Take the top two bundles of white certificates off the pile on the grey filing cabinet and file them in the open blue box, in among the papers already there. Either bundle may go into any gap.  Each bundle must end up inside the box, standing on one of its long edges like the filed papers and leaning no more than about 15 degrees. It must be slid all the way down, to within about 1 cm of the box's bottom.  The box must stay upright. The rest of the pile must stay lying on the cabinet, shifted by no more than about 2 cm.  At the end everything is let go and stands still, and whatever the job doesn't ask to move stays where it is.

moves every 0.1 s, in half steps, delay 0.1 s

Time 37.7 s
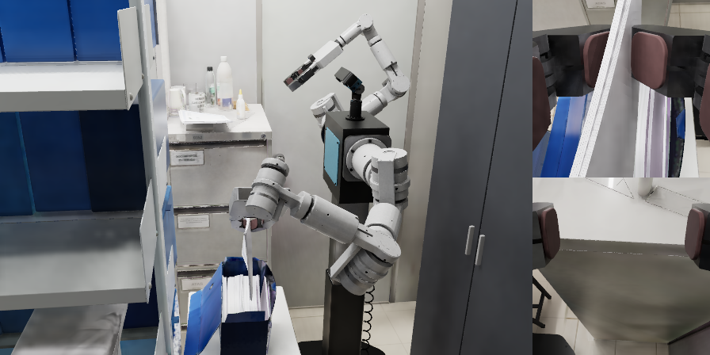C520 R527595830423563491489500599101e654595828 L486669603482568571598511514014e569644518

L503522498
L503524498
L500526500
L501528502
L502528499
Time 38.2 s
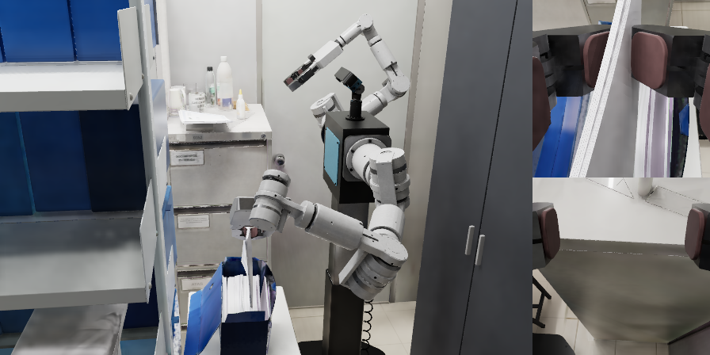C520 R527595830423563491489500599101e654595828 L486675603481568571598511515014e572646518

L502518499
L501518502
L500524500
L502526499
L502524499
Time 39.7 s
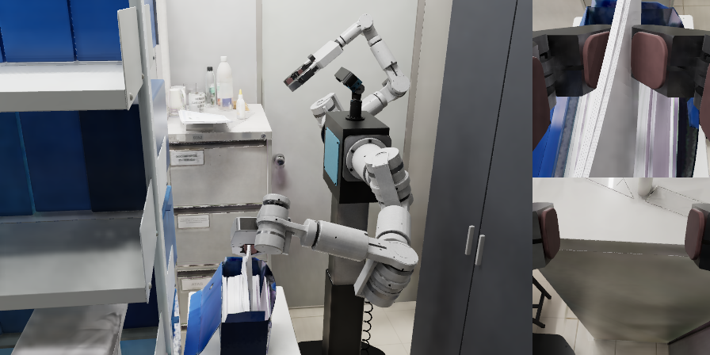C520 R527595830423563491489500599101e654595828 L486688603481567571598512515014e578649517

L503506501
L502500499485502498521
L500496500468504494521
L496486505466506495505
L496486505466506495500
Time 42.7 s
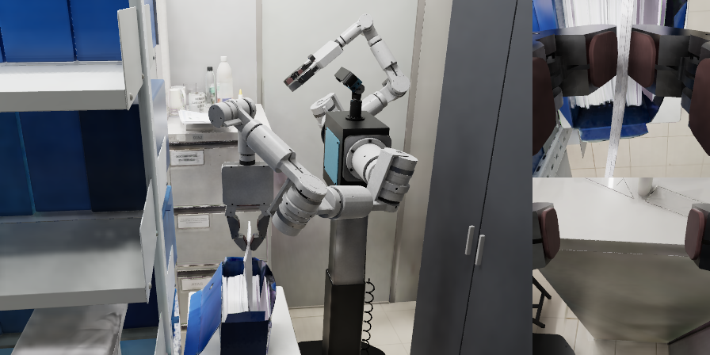C520 R527595830423563491489500599101e654595828 L486685603499600500600501501015e526616546

hold
hold
hold
hold
hold
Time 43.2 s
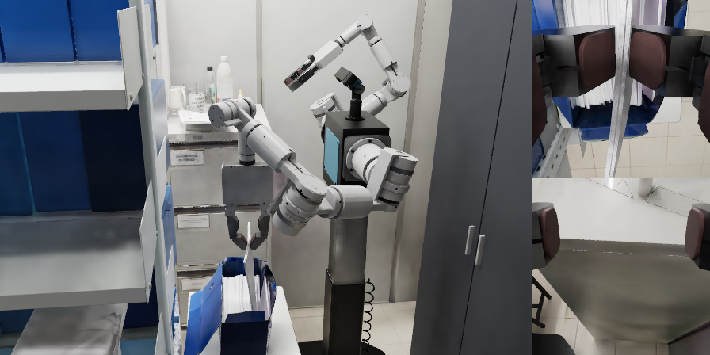C520 R527595830423563491489500599101e654595828 L486685603499600500600501501015e526615546

L506490501
L513482501498498501500
L520488502
L525496503
L523500502
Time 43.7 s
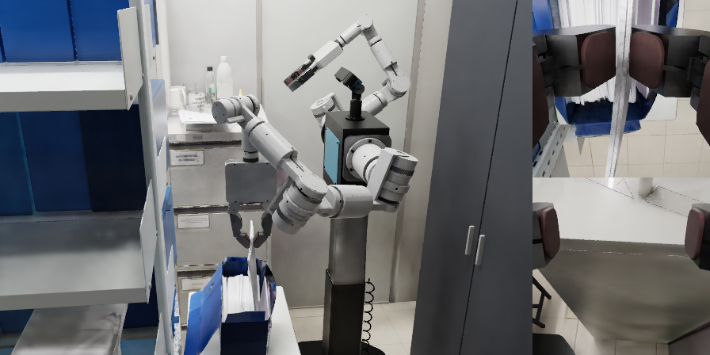C520 R527595830423563491489500599101e654595828 L490683603499600499600501502015e527615546

L523500502
L525498503
L523498502
L520500502
L523500502
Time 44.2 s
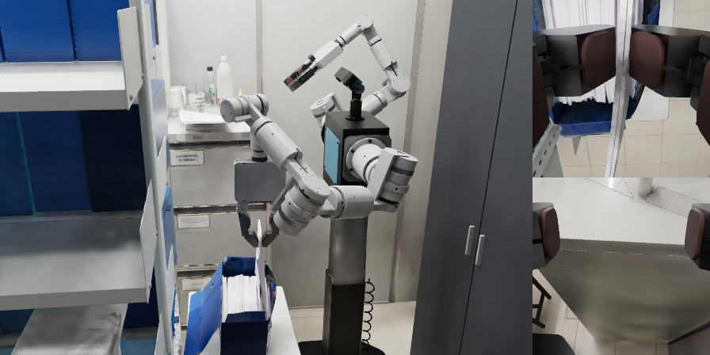C520 R527595830423563491489500599101e654595828 L496683604499600499600501502015e528615544

L523500502
L513500501
L503506501
L498514501
L498510501
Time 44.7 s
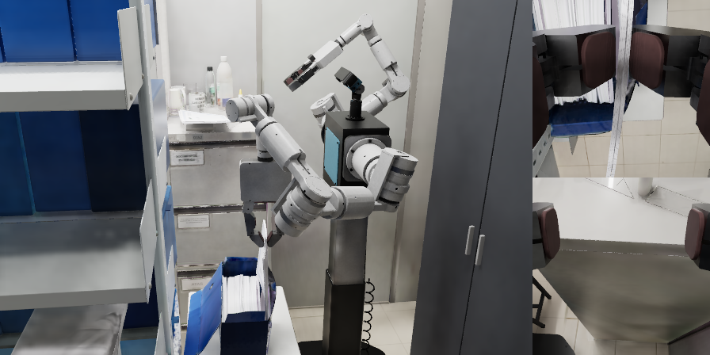C520 R527595830423563491489500599101e654595828 L500684604499600499600501502015e529616543

L499508498
L497512499
L497512499
L500508500
L500508500
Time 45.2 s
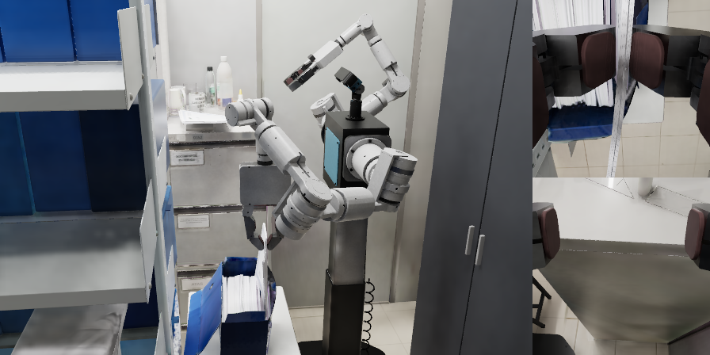C520 R527595830423563491489500599101e654595828 L499686604499600499600501502015e529617543

L500508500
L500508500
L498508501
L498508501
L499508498
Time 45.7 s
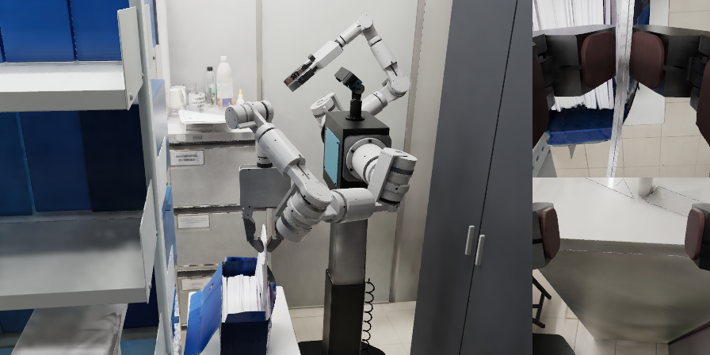C520 R527595830423563491489500599101e654595828 L499688604499600499600501502015e529619542

L500506500
L500504500
L500504500
L500504500
L500504500
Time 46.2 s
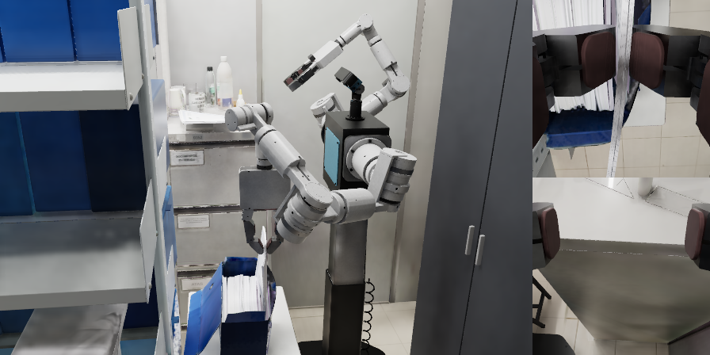C520 R527595830423563491489500599101e654595828 L499690604499600499600501502015e529619542

L500506500
L500506500
L500504500
L500504500
L500506500
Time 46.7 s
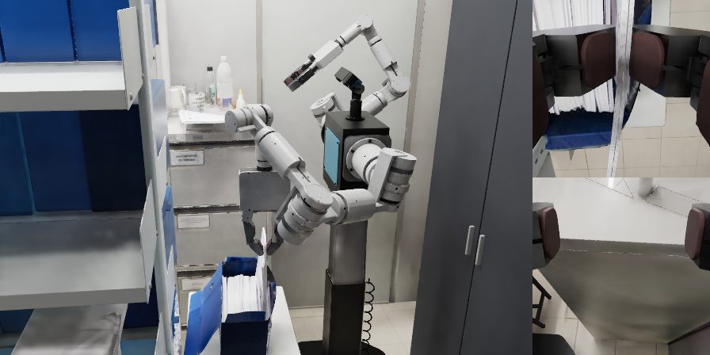C520 R527595830423563491489500599101e654595828 L499691604499600499600501502015e529620542

L500504500
L500504500
hold
hold
hold
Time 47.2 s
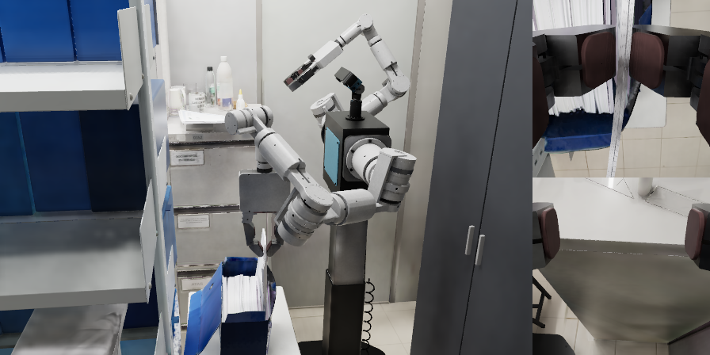C520 R527595830423563491489500599101e654595828 L499692604499600499600501502015e530621541

hold
L499512498
L498524501
L500528500501500497500
L500528500
L500528500
L500520500
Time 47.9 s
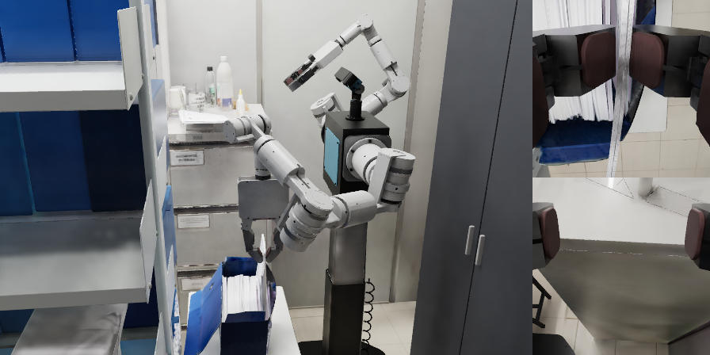C520 R527595830423563491489500599101e654595828 L498698604500600500600500502015e530624541

L499520498501500497500
L500526500
L500530500
L499528498501500497500
L502528499
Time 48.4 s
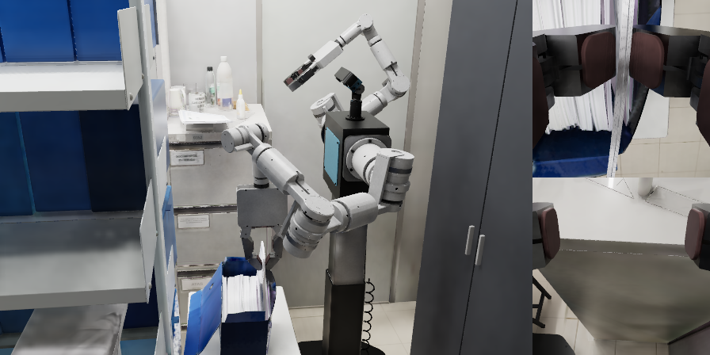C520 R527595830423563491489500599101e654595828 L498705604502600500600498502015e531628540

L500522500
L500520500499502498500
L500526500
L500528500501500497500
L500528500
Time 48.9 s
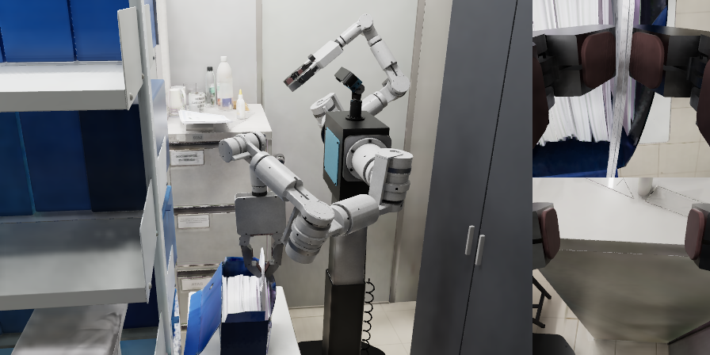C520 R527595830423563491489500599101e654595828 L498711604503600500600497501015e531631539

L500528500501500497500
L500520500
L502520499501500497500
L500522500
L500522500499500498500
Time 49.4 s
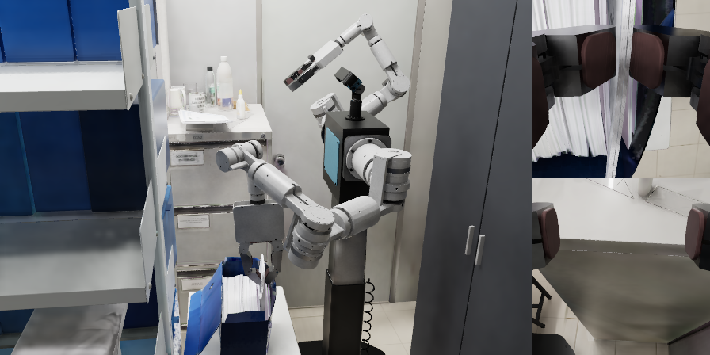C520 R527595830423563491489500599101e654595828 L498718605505600500600495501015e531635539

L500520500
L500516500501500497500
L500514500
L500514500
L502512499499500498500
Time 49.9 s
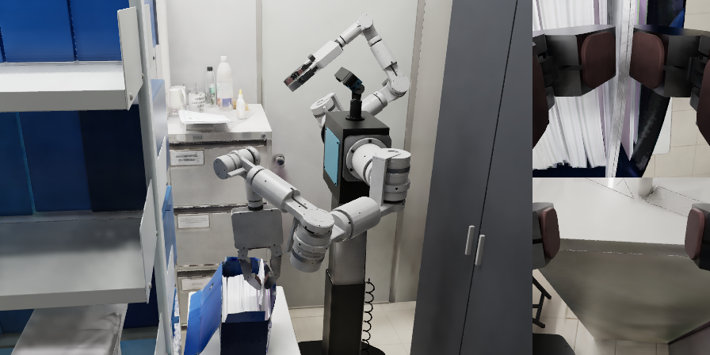C520 R527595830423563491489500599101e654595828 L497723604507600500600493502015e531637539

L500512500
L500512500
L500510500
L499508498501500497500
L500506500
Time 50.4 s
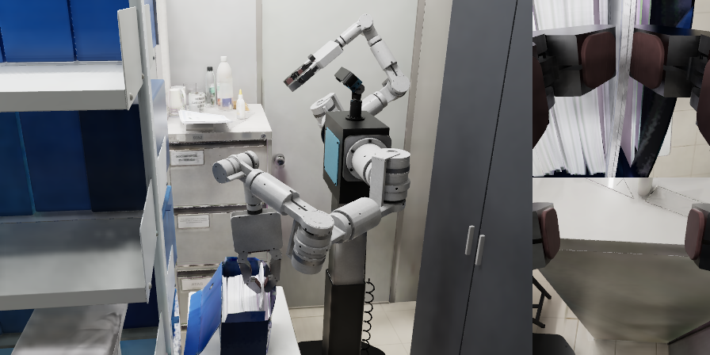C520 R527595830423563491489500599101e654595828 L497725604508600500600492502015e531638539

L500506500
L500506500
L500506500
L500504500
L502504499
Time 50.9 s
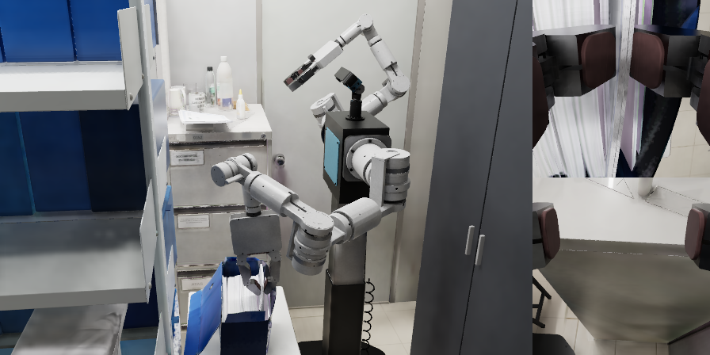C520 R527595830423563491489500599101e654595828 L497727604509600500600491502015e531638539

L502506499
L500506500
L500504500499500498500
L500504500
L500504500
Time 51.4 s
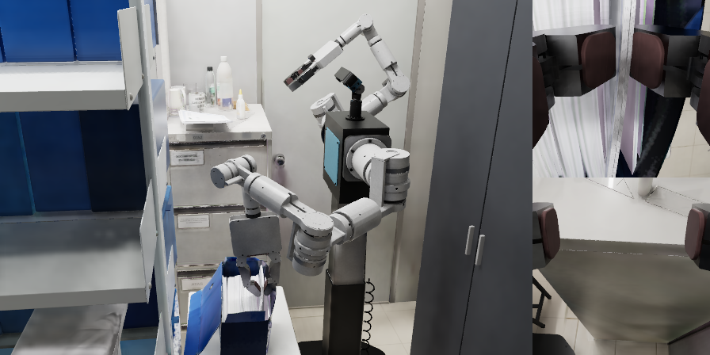C520 R527595830423563491489500599101e654595828 L497728604509600500600491502015e531639540

L500504500
L500506500
L500506500501500497500
hold
hold
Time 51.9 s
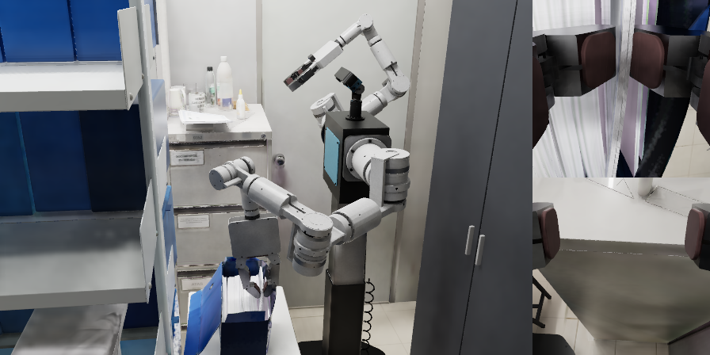C520 R527595830423563491489500599101e654595828 L497729604510600500599490502015e531639540

hold
hold
hold
L500500500500500500518
L500498500500500500518
L500498500500500500505
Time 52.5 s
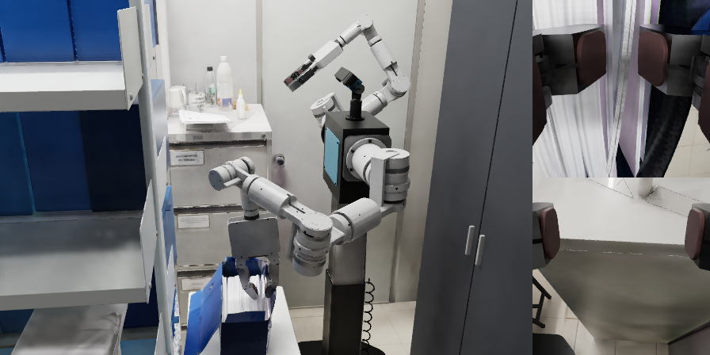C520 R527595830423563491489500599101e654595828 L496729604510600500600490502029e531639540

L500498500
L500454500
L500412500
L496406498512500504540
L497410492524498508540
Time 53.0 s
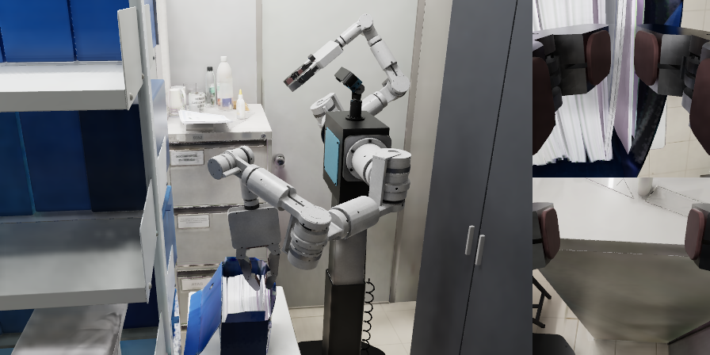C520 R527595830423563491489500599101e654595828 L497715605509599504600491501056e532635538

L499410487529496508540
L499412487529498508535
L499412487527498509514
L500412486527496509500
L499412487529496508500
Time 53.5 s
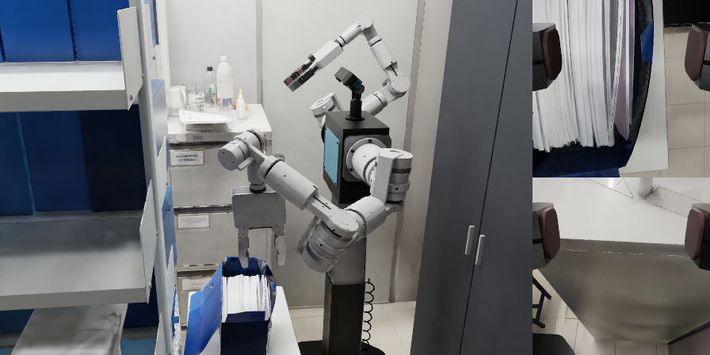C520 R527595830423563491489500599101e654595828 L497692601502595530600498501101e546632528

L499412487529498508500
L499450491517498504500
L498488497
hold
hold
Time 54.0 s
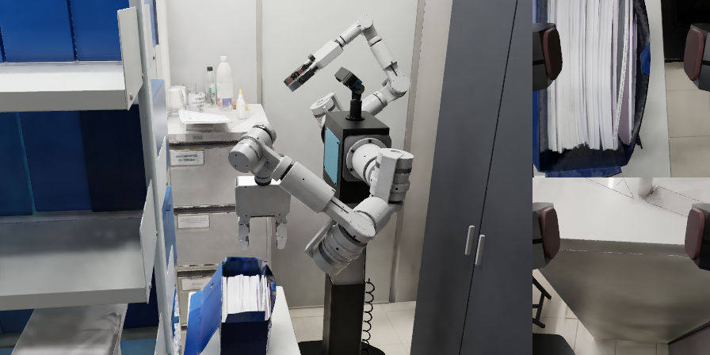C520 R527595830423563491489500599101e654595828 L497680599498591542600501503101e553632524

hold
hold
hold
hold
hold
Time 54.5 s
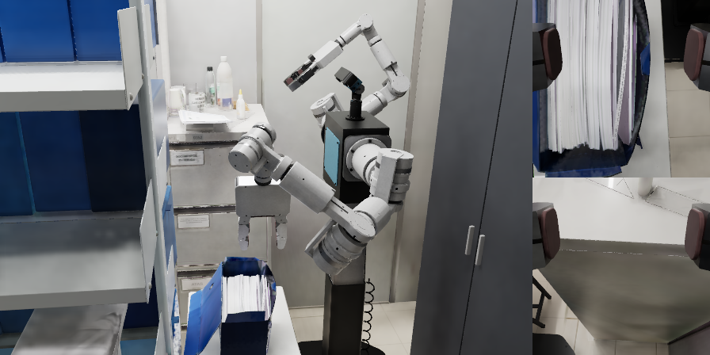C520 R527595830423563491489500599101e654595828 L497680599498591542600501503101e553632524

hold
hold
hold
hold
hold
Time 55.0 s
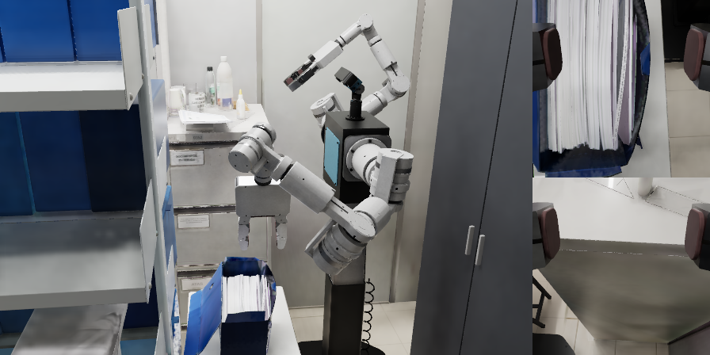C520 R527595830423563491489500599101e654595828 L497680599498591542600501503101e553632524

done
